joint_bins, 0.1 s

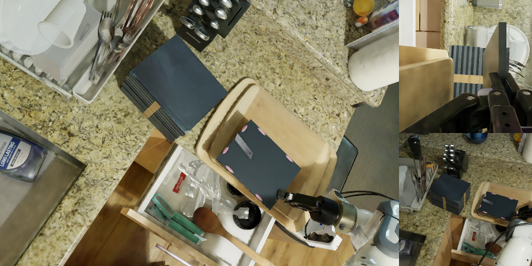R joints -47 60 -20 -69 68 55 -55, 463 -347 111, 29 95 -13, 3 13 99, 7. Camera 425 240 1000, 19 -35 -92, 3 -93 36

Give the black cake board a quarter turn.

129 128 127 128 127 129 128 1
